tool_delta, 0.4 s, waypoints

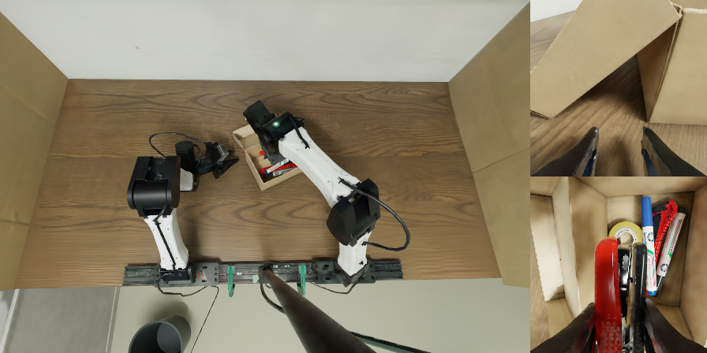R 57 749 343, 7 96 29, 44 23 -87, 30. L -87 875 368, 86 29 43, 46 -3 -89, 29. Camera 903, 3 95 32, 100 -3 0

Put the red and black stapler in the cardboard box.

R496519545487502498470 L501500500500500500501
